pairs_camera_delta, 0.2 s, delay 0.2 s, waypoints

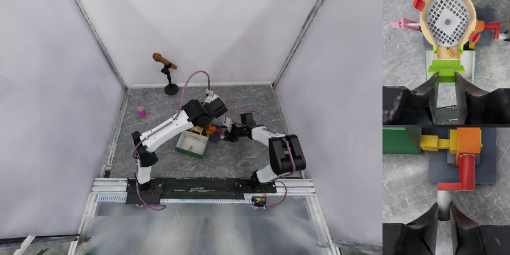R 204 59 1012, -71 12 69, 31 -83 47, 17. L 45 -32 819, 5 -18 98, 93 37 2, 22. Camera 971, -5 -50 -87

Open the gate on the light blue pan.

R: position x=+11 y=+4 z=+21 rotation rx=+0.8 ry=+2.6 rz=-0.4 grip=-17 | L: position x=-1 y=+0 z=-1 rotation rx=+0.3 ry=-0.2 rz=-0.3 grip=-7
